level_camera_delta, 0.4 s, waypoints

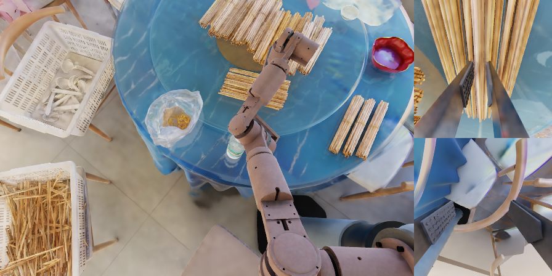R 966 846 297, 2 100 3, 100 -2 -8, 82. L 214 914 488, 2 100 7, -28 7 -96, 17. Camera 982, -2 96 28, 100 2 0

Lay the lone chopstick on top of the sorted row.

R500500500 L500439500500500500533
